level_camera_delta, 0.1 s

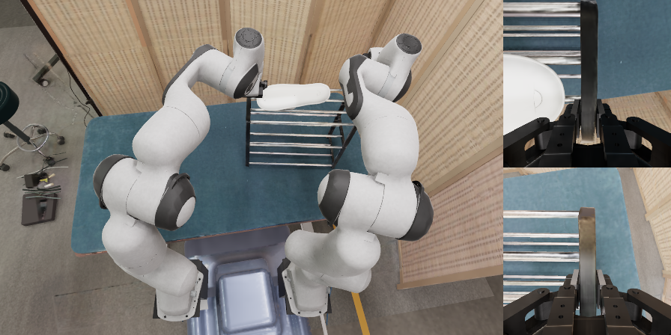R 421 801 720, 1 95 30, 100 0 -1, 15. L 8 800 727, 1 95 30, -100 1 2, 14. Camera 1204, 2 89 46, 100 -2 0

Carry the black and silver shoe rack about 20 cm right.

R499501501501500500527 L500500500501499500529
